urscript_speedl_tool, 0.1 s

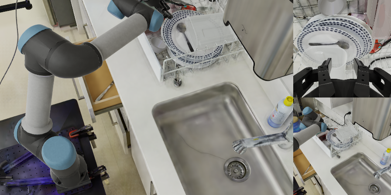R 94 1192 1131, 56 82 12, -21 1 98, 44. Camera 1419, 0 86 50, 100 0 0

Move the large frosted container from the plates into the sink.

speedl(in_tool([-0.012, 0.002, 0.010, 0.03, -0.02, 0.03]), a=5)
rq_move(123)
